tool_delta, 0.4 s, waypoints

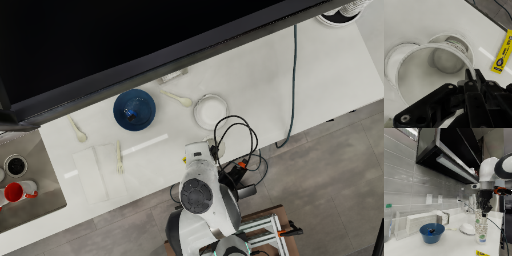R 47 817 -72, 11 98 15, -53 19 -82, 6. Camera 1013, 0 100 4, 100 0 0

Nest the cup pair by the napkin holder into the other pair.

R503498524504499499501
